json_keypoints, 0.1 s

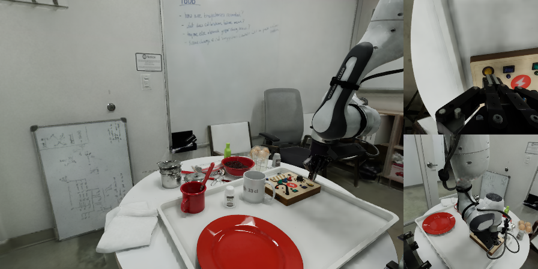R 550 -192 71, 16 -3 -99, 16 99 0, 0. Camera 131 525 440, 85 -46 -26, -48 -88 -2
{"arm": {"points": [530.2, -187.9, 189.7, 548.3, -201.6, 71.4, 551.6, -181.6, 71.3]}}

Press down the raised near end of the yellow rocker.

{"arm": {"points": [526.4, -186.6, 183.2, 544.4, -200.2, 64.9, 547.6, -180.4, 64.8]}}
